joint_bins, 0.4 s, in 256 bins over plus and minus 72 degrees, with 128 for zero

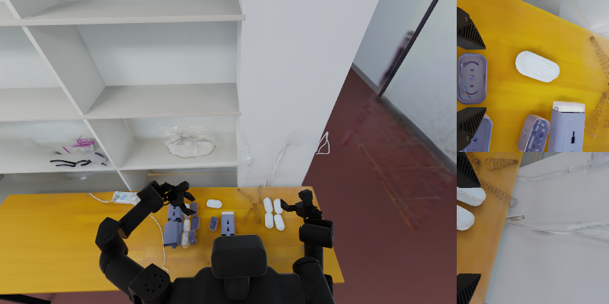R joints 3 -14 -21 -140 11 73 49, 488 -338 138, 80 23 -55, 28 -96 1, 108. L joints -72 58 -82 -85 31 22 -60, 504 213 51, 6 -52 -85, -99 -11 0, 80. Camera -107 20 1170, 68 -2 -73, -5 -100 -1

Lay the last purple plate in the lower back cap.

128 128 128 128 128 128 128 255 120 136 131 119 130 132 118 213
